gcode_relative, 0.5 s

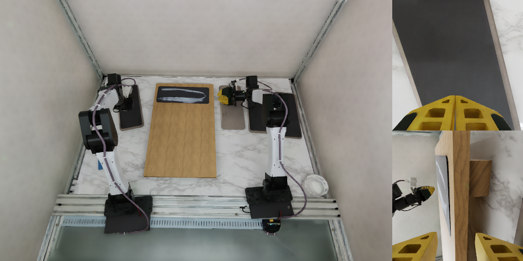R 529 -155 50, 20 95 -24, -3 -24 -97, 33. L 489 335 63, 38 -1 -93, -14 -99 -5, 0. Camera -195 44 979, 49 -5 -87, -8 -100 1

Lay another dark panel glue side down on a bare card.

T1 G91 G1 X0.0 Y0.0 Z0.0 A0.0 B0.0 C0.0 S31.9
T2 G91 G1 X39.2 Y0.3 Z-30.0 A-0.9 B3.6 C8.9 S0.0
